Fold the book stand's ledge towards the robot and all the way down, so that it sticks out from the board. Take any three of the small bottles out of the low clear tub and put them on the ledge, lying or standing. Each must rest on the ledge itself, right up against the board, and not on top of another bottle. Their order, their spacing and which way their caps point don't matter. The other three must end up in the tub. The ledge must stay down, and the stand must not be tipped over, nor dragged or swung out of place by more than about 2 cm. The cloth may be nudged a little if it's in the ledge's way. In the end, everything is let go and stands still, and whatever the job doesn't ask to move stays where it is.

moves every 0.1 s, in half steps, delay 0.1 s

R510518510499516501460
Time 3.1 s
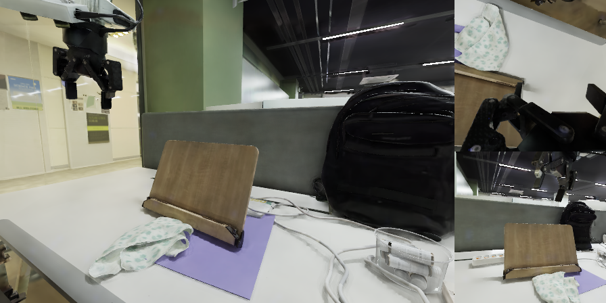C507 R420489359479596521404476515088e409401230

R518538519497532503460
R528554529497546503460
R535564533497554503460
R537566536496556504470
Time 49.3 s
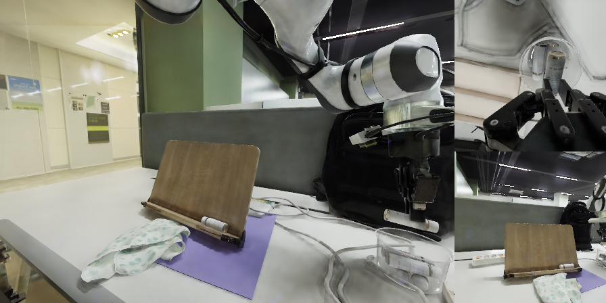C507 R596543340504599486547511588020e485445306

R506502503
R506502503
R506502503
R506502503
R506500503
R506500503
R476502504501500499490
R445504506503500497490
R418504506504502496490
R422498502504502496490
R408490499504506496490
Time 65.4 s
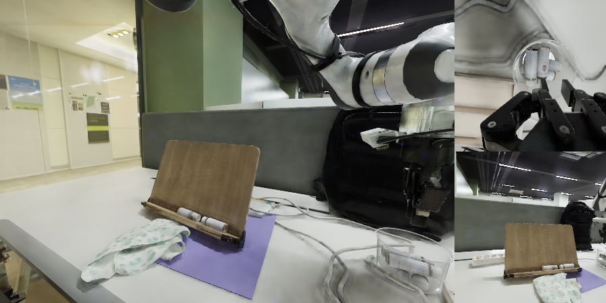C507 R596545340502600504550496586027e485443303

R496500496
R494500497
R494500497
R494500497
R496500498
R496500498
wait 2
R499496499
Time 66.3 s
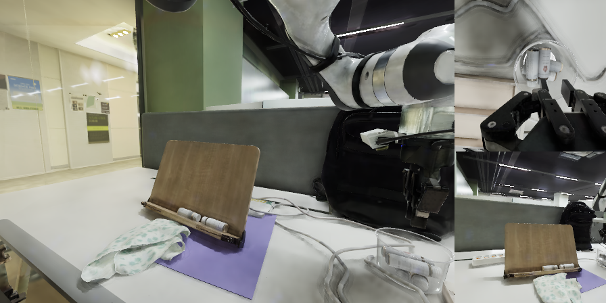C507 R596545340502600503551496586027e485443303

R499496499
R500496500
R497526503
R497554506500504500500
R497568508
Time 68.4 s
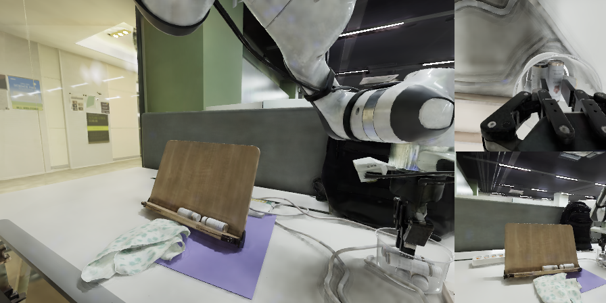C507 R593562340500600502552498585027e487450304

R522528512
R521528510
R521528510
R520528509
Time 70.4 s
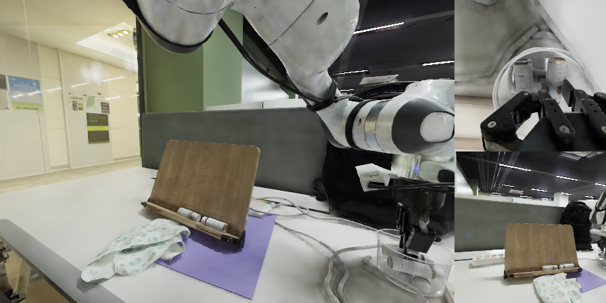C507 R597566342503600503552496585026e489456304

R494494500499502501475
R496496501499502501478
R497496500500502500478
R499498499500502500478
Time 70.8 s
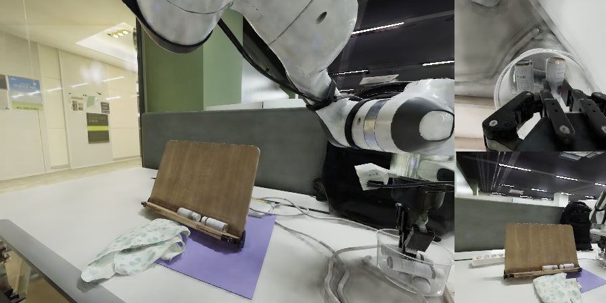C507 R596566342502600503552497585022e489456305

hold
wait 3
R499480499
R499458499
R497426497
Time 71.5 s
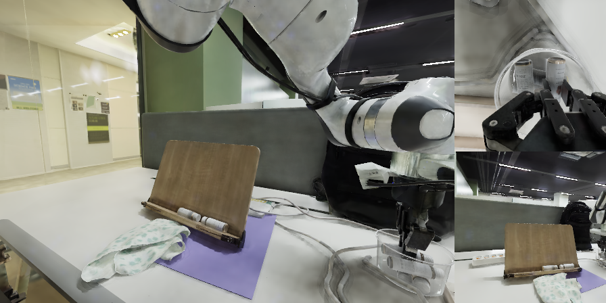C507 R596565342502600503552496585022e489455305

R496404496
R494392494
R493388493
R492424491
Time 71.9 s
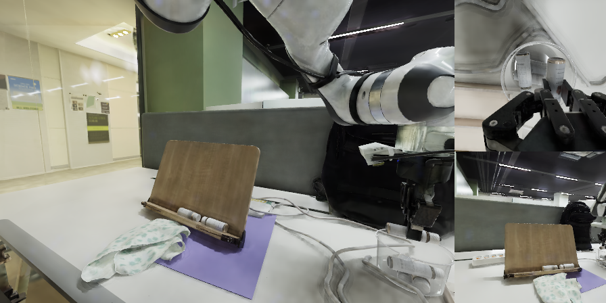C507 R597551341502600504553496585022e487448304

R490462493
R492494494
R494510494
R499512496
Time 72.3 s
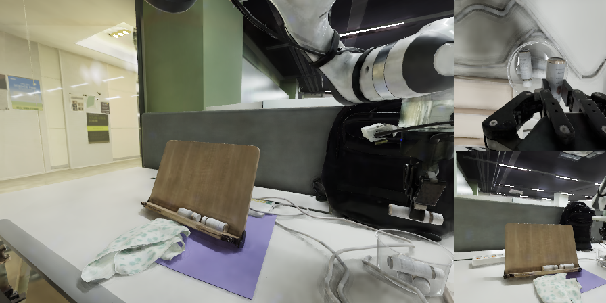C507 R596543341502600504553496585022e485442303

R500506497
R504502499
R507502499
R507500499
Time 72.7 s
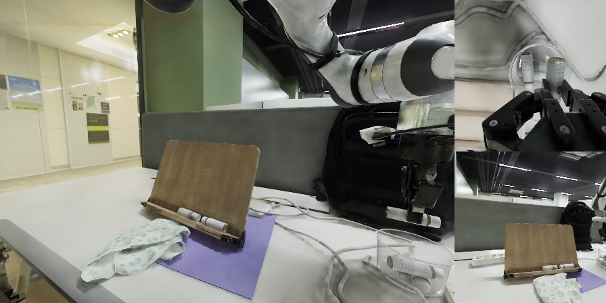C507 R595544341501600504553497585022e485442303

R509500497
R507500499
R507500499
R506500500
R504502502
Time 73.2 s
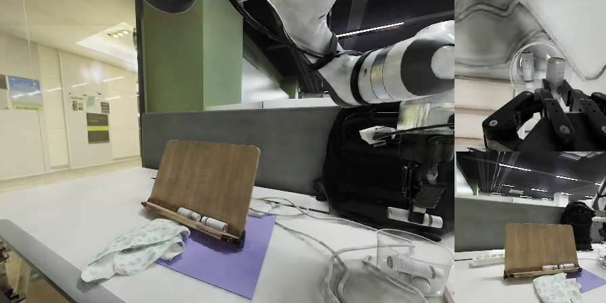C507 R596544340502600503553497585022e485442303

hold
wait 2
R472502502
R440504504503500500490
R411502505
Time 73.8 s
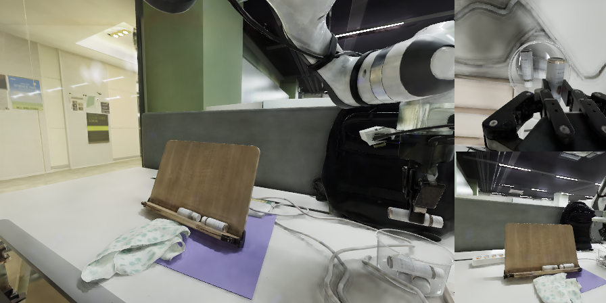C507 R596544341503600503552496585022e484442304

R415494504
R404486501504502502490
R397482496
R384486494506504500490
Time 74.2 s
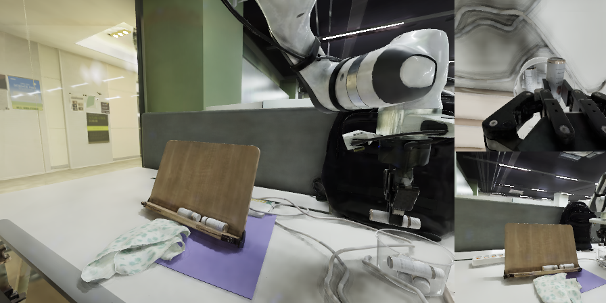C507 R587546343504600503551495586022e479434305

R401486492504504502490
R397486493504504502490
R394486493504506502490
R387488494506506500490
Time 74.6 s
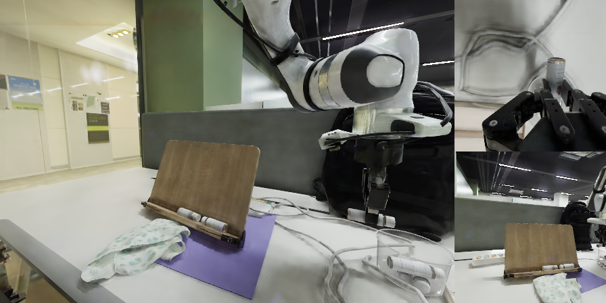C507 R575546343504600504551495586022e473425305

R408486494506506500490
R404486495507506502490
R401486495507506502490
R391486496507506502490
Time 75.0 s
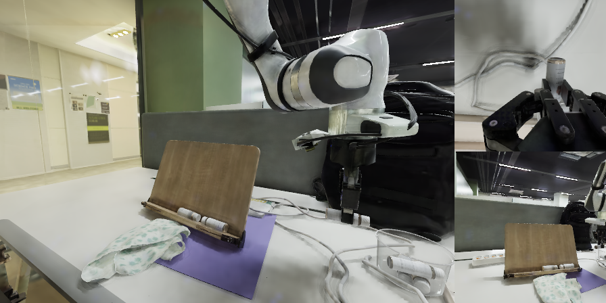C507 R563546344505600504551494586022e466418305

R411486496507506502490
R407486501507506502490
R405486502508506500490
R394488505508506500490
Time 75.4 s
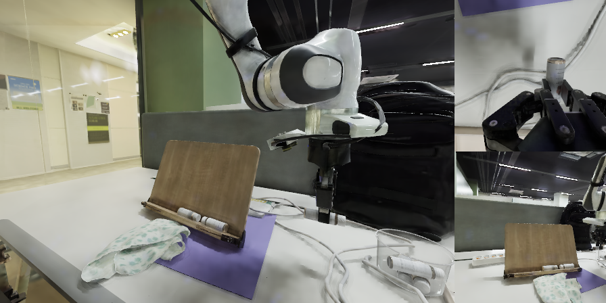C507 R551546344505600505551493585022e460412303

R414486502507506502490
R409486506507506502490
R409486509506508500490
R399488513507508499490
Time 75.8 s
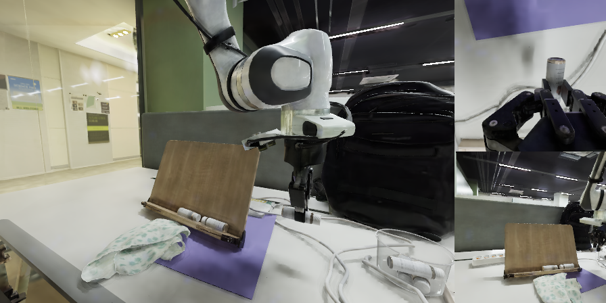C507 R539547346506600506552492585022e454408302

R418488509506506500490
R416488511506506500490
R415488512506506500490
R406488518506506500490
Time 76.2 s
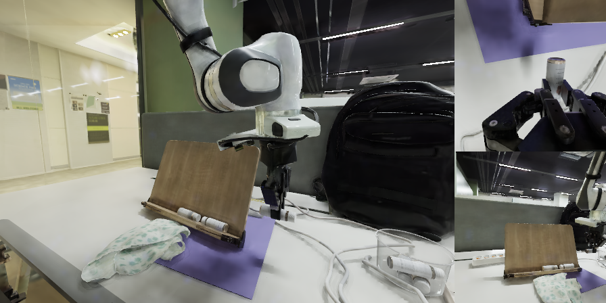C507 R527547349507600507552490585022e448404301

R423488512506506500490
R422488516506506500490
R420490521506506500490
R412492526506504500490
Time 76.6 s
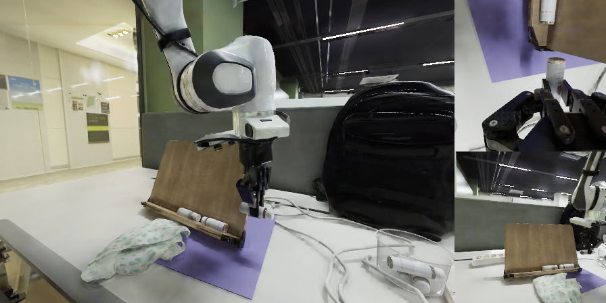C507 R516547352507599509553489584022e444402300

R429490521506504500490
R426490524506504500490
R424490528504504499490
R416492533503506500490
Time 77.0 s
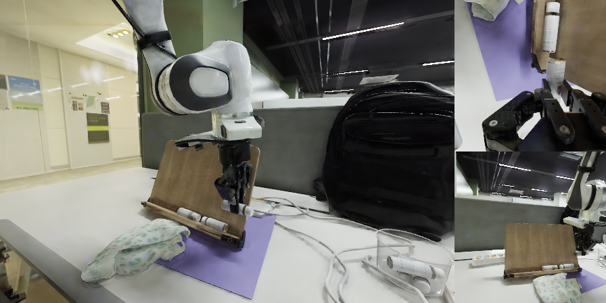C507 R505548357508599510553487584022e439400300

R433492525
R434492530
R434494532504504499490
R427494539
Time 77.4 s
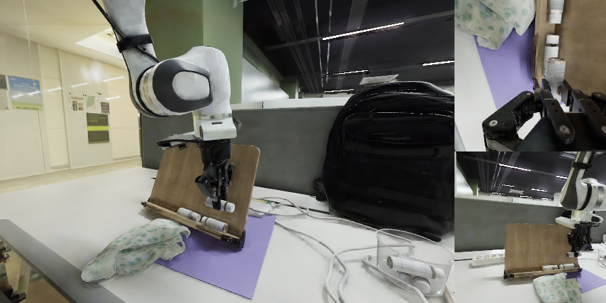C507 R495548363508599510554487583022e436400301

R438494528
R436494531
R436494534
R427494542
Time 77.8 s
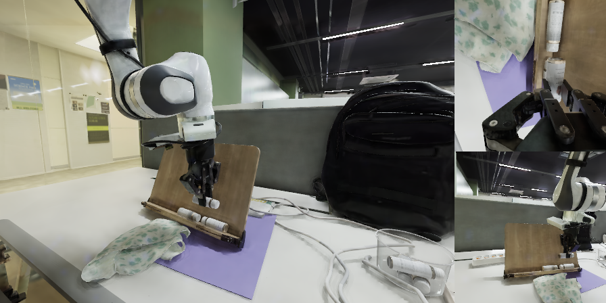C507 R485549369508599511553486583022e433400302

R443494530
R440496532503504500490
R440498535504506499490
R431500541504506499490
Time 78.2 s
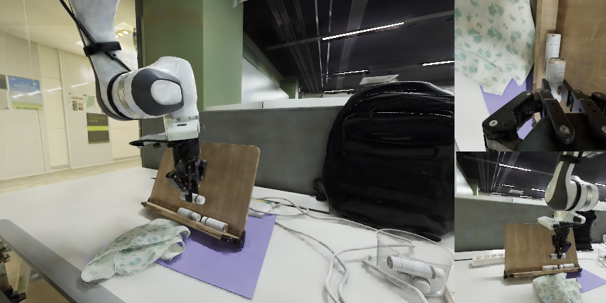C507 R475549375509599512553485583022e429400304

R447500528
R447504531
R447506534
R441508542
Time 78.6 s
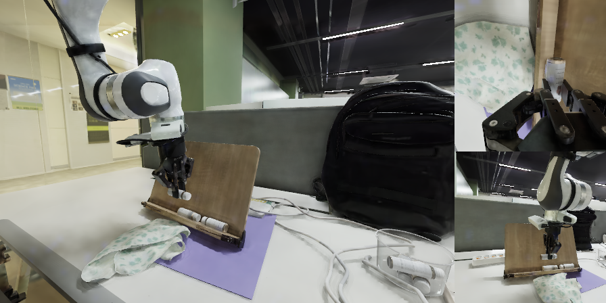C507 R464548381509599514554484583022e426400305

R457508536
R458518543
R464526546500504497490
R465530547
